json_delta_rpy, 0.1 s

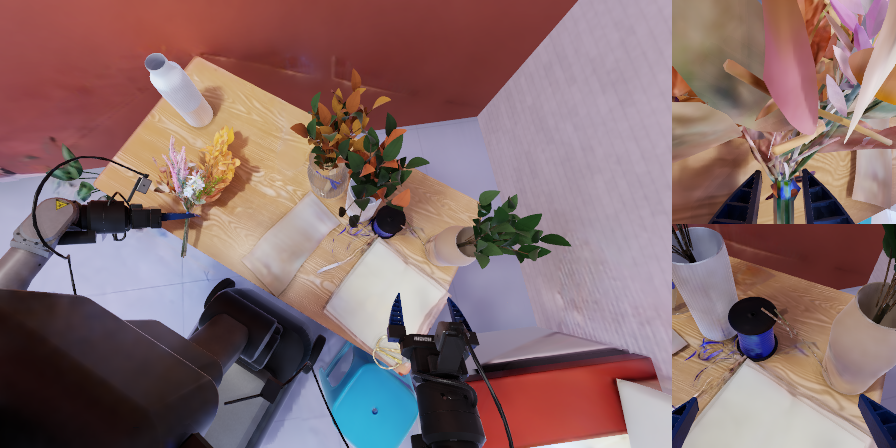R 337 -408 267, 74 33 -59, 41 -91 0, 102. L 239 266 61, 52 -62 -59, 8 -66 75, 25. Camera 290 -219 850, 18 10 -98, 48 -88 0

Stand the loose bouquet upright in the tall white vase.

{"left": {"position": {"x": 0.2, "y": 0.1, "z": 7.3}, "rotation": {"roll": -2.9, "pitch": -0.7, "yaw": -0.2}, "grip": 0.00}}
